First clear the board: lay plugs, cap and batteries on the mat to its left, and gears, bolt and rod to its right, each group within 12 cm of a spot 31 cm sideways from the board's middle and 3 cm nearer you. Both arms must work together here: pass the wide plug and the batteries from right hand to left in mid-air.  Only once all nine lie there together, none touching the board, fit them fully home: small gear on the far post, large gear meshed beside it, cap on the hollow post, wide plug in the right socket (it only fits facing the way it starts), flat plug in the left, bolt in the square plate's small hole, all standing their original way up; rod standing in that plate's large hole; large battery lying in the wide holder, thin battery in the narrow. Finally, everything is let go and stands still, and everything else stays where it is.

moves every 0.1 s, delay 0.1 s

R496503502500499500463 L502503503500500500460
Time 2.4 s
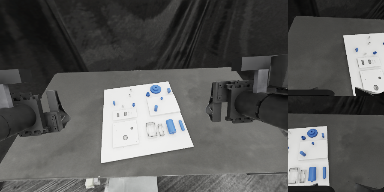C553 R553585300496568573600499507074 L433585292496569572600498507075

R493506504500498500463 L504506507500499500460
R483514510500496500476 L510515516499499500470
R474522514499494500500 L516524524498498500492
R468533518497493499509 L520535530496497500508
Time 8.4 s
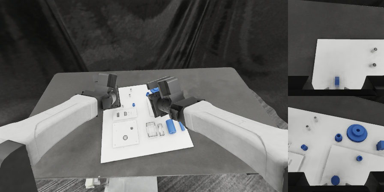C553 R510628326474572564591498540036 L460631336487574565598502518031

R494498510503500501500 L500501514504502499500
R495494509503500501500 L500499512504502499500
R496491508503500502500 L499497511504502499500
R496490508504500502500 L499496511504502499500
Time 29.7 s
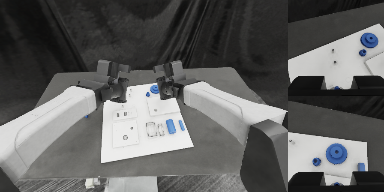C553 R516622347479569569595498530009 L470616333517573566597499477010

R515466489499503499491 L452483486503489500490
R520466486498504499491 L452486487503489500490
R517467487498503500491 L466484491505492500490
R525469488499505500491 L466482492506492500490
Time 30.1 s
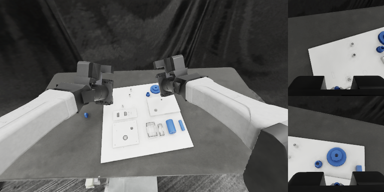C553 R517619346480570568595498530009 L457617330510576565599499486010

R534472488499507500491 L464481492507491500490
R542476487499508500491 L457481493507490500490
R536481486498507499491 L466480496508492501490
R538490482497508499491 L464480498509491501490
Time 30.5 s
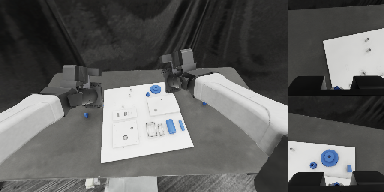C553 R525613347483568571597498525009 L446617327504577564600498496010

R540499479496508499491 L463481496509491501490
R548503478496510499491 L458483495509491501490
R542499483498509499491 L467481497509493501490
R541495487500509500491 L464483498509492501490
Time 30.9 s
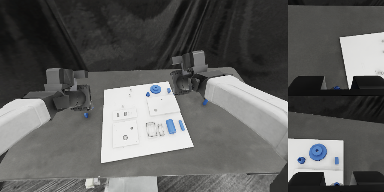C553 R537617343490572568599498517009 L432618324497577564600499507010

R540493489502509500491 L465485497509493502490
R544494489503510500491 L461488495508492502490
R536491492503508500491 L473486497508495502490
R535496493504508500491 L470491499509495502490
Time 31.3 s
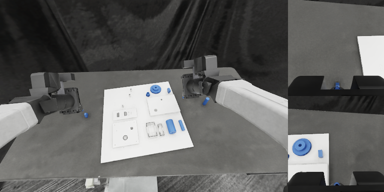C553 R548620341495573568600498509009 L421621322491577563599499516010

R534500493504508500491 L470496499509495503490
R530501492503507500491 L475496499508496503490
R528505493503506500491 L480502500508497503490
R522506496504505500491 L484506503508498503490
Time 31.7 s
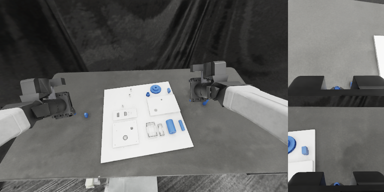C553 R555624340499573568600498503009 L415624320487576564598499522010

R516506496504504500491 L488508503507499503490
R512507496503503500491 L492510504506500503490
R510506498503502500491 L494511506506501503490
R509507498502502500491 L496514505505501503490
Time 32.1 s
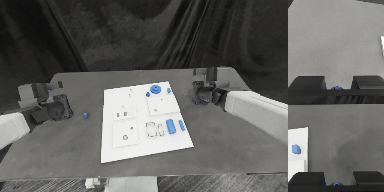C553 R557627340500571570600498502009 L413627320485574566597499523010

R508508497 L497514503504501502490
R508510496 L497510503504501502490
R508513494 L497507503504501502490
R508515493 L497507503504501502490
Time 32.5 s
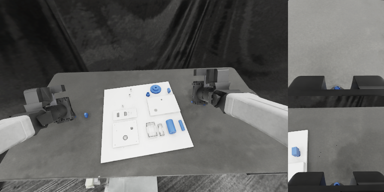C553 R557628341500569572600498501009 L413632320485574566597499523010

R508516492 L497508502504501502490
R508516492 L497508501503501502490
R508517492497502500491 L497507500503501502490
R508515492497502500491 L497504501503501502490
